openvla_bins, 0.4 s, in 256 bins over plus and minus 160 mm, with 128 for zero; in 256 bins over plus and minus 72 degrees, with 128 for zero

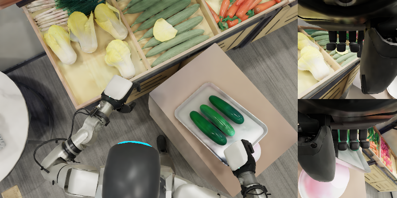R 364 219 915, 27 14 95, -56 -78 27, 3, tips -53 93 172, -59 112 174, -53 90 120, -71 98 115, -89 105 108. L -51 -7 924, 63 8 77, -33 93 16, 44, tips -27 -72 187, -29 -133 195, -30 -90 129, -51 -94 125, -70 -100 123. Camera 1346, 0 -20 -98

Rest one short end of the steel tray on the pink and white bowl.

129 129 132 129 127 128 0 128 128 128 128 128 128 128 128 128 128 128 128 128 128 128 128 128 128 128 128 128 121 128 128 128 128 128 128 128 128 128 128 128 128 128 128 128
